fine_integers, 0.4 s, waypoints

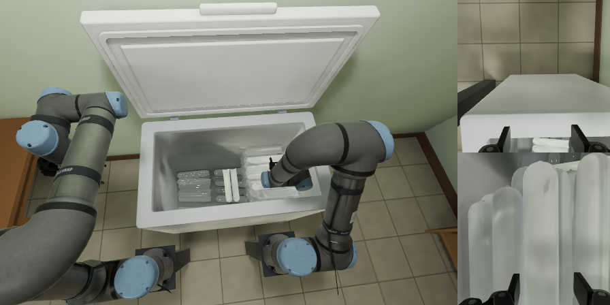R 365 -375 514, -12 10 -99, 99 0 -12, 57. L 351 409 910, 0 0 -100, 100 0 0, 64. Camera 78 1 1688, 38 -9 -92, -11 -99 5
36459,-37459,51428,-21142,-21074,250,5658,35055,40855,90992,-22237,-22176,19,6436

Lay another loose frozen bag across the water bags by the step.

35683,-36925,46408,-21141,-21051,266,5645,35053,40856,90985,-22235,-22177,18,6384
